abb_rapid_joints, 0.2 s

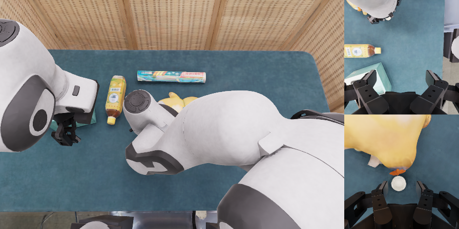R joints 23 23 18 -134 -18 155 64, 379 99 41, 1 0 -100, -80 -60 0, 50. L joints 0 -40 0 -153 1 112 46, 328 253 312, -2 2 -100, -100 2 2, 85. Camera 148 2 867, 37 2 -93, 7 -100 1
T_ROB_R: MoveAbsJ [23.0,23.1,17.7,-133.5,-17.9,155.0,64.0], vmax, fine, tool0;
T_ROB_R: g_MoveTo 50.3;
T_ROB_L: MoveAbsJ [0.4,-40.1,-0.2,-153.4,0.9,112.1,46.0], vmax, fine, tool0;
T_ROB_L: g_MoveTo 84.9;

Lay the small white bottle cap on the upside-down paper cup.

T_ROB_R: MoveAbsJ [23.8,26.3,16.8,-131.5,-18.6,155.9,64.5], vmax, fine, tool0;
T_ROB_R: g_MoveTo 50.7;
